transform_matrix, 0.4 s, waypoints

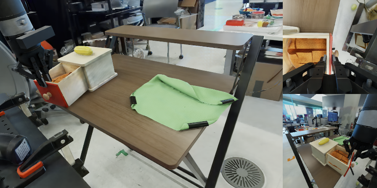R 433 157 95, 9 4 -100, -94 -32 -9, 11. Camera 303 -462 340, 55 66 -52, 72 -68 -11
matrix: 0.320 -0.944 0.085 0.433 -0.947 -0.318 0.037 0.157 -0.008 -0.093 -0.996 0.095; gripper: 0.011

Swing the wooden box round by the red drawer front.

matrix: 0.217 -0.971 0.096 0.411 -0.976 -0.216 0.024 0.173 -0.003 -0.099 -0.995 0.096; gripper: 0.000
